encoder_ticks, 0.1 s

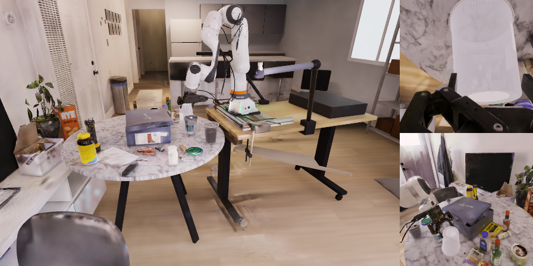R joints -15 2 20 -155 -61 141 144, 375 -53 156, 3 -53 -84, 100 7 0, 84. Camera 779 1530 635, -28 -88 -39, -95 30 0
1878,2073,2270,282,1358,3654,3687,84

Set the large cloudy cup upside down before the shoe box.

1930,2128,2310,308,1309,3570,3795,84
